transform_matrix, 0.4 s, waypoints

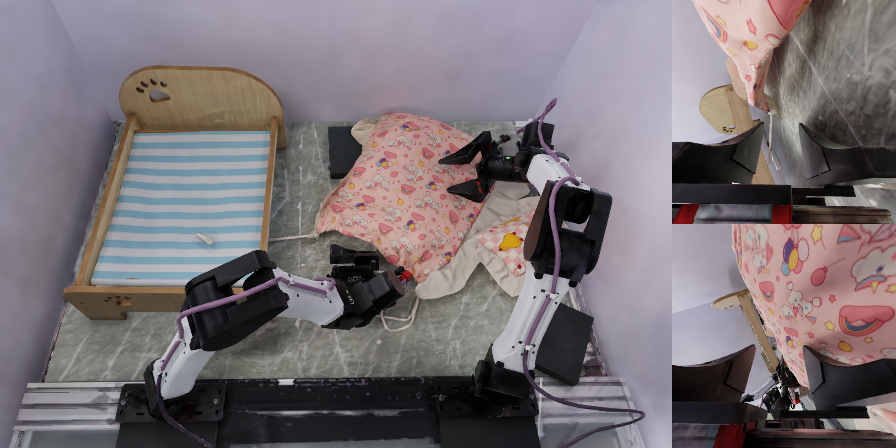R 475 -281 119, 49 70 -52, -36 -38 -85, 75. L 294 -20 43, 87 -2 -49, -49 -7 -87, 56. Camera -173 19 969, 52 -3 -86, -2 -100 3
right matrix: 0.795 -0.360 0.488 0.475 -0.603 -0.382 0.701 -0.281 -0.066 -0.851 -0.521 0.119; gripper: 0.075
left matrix: 0.018 -0.492 0.870 0.294 -0.997 -0.075 -0.022 -0.020 0.076 -0.867 -0.492 0.043; gripper: 0.056

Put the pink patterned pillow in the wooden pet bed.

right matrix: 0.796 -0.331 0.507 0.479 -0.604 -0.387 0.696 -0.282 -0.034 -0.861 -0.508 0.152
left matrix: -0.172 -0.532 0.829 0.304 -0.977 -0.013 -0.211 -0.033 0.123 -0.846 -0.518 0.061; gripper: 0.086
